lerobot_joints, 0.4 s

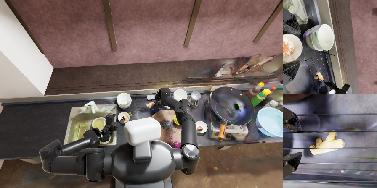R joints 104 -163 -75 -41 -18 18 48, 619 -189 30, 20 7 -98, 98 4 20, 51. L joints -28 77 -69 -133 67 1 37, 438 168 193, 82 -34 -46, -38 -93 0, 63. Camera -147 8 1353, 56 -3 -83, -7 -100 -1
{"right_j1.pos": 104.5, "right_j2.pos": -163.5, "right_j3.pos": -74.7, "right_j4.pos": -40.9, "right_j5.pos": -18.4, "right_j6.pos": 17.8, "right_j7.pos": 48.0, "right_grip.pos": 55, "left_j1.pos": -28.3, "left_j2.pos": 76.6, "left_j3.pos": -68.5, "left_j4.pos": -132.6, "left_j5.pos": 66.6, "left_j6.pos": 0.9, "left_j7.pos": 36.7, "left_grip.pos": 68}

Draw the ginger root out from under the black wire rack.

{"right_j1.pos": 106.3, "right_j2.pos": -166.7, "right_j3.pos": -74.9, "right_j4.pos": -33.9, "right_j5.pos": -18.1, "right_j6.pos": 14.1, "right_j7.pos": 48.1, "right_grip.pos": 54, "left_j1.pos": -28.3, "left_j2.pos": 76.6, "left_j3.pos": -68.5, "left_j4.pos": -132.6, "left_j5.pos": 66.6, "left_j6.pos": 0.9, "left_j7.pos": 36.7, "left_grip.pos": 68}
